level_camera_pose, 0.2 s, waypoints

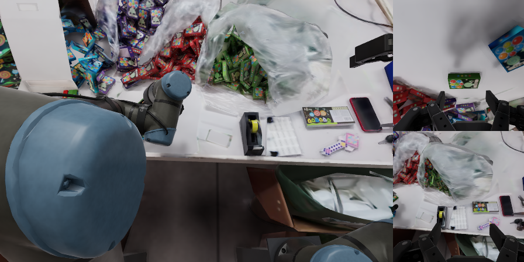R 358 314 320, -1 88 47, 100 -1 4, 88. L -179 689 472, -46 82 35, -61 0 -79, 79. Camera 747, 2 89 46, 100 -2 0
R590579330499588547600499504088 L455672368454582535439500421079

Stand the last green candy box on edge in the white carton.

L454674368454582535439500421087
